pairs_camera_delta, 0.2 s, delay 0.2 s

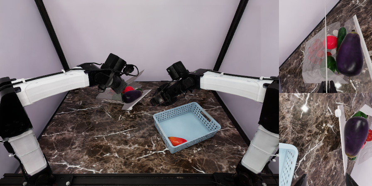R 93 37 700, -58 42 70, -48 -87 11, 53. L -102 -48 705, 14 2 99, 72 68 -12, 1. Camera 658, -1 -77 -64

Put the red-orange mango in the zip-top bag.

R: position x=+35 y=+44 z=-29 rotation rx=-18.6 ry=+10.5 rz=+4.4 grip=+12 | L: position x=+5 y=+3 z=+3 rotation rx=-0.4 ry=+0.5 rz=-0.1 grip=-1
